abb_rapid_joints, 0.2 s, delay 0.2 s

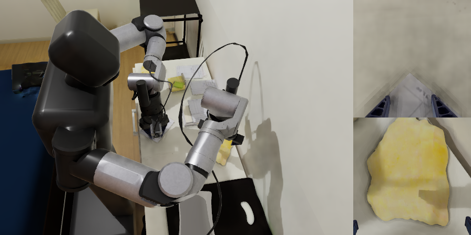R joints -87 -50 54 -86 -87 88 -89, 458 -93 110, 16 24 -96, 82 -58 -1, 103. L joints -86 51 -78 -137 73 70 68, 216 16 14, 3 -28 -96, -100 -4 -2, 42. Camera 222 -541 879, 9 60 -80, 99 -15 0
T_ROB_R: MoveAbsJ [-86.7,-50.0,53.7,-86.2,-87.3,88.4,-89.0], vmax, fine, tool0;
T_ROB_R: g_MoveTo 102.5;
T_ROB_L: MoveAbsJ [-86.3,51.1,-77.8,-136.7,73.4,70.4,68.4], vmax, fine, tool0;
T_ROB_L: g_MoveTo 42.3;

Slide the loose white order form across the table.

T_ROB_R: g_MoveTo 103.4;
T_ROB_L: MoveAbsJ [-82.6,61.7,-77.9,-139.6,75.2,69.0,76.7], vmax, fine, tool0;
T_ROB_L: g_MoveTo 42.4;
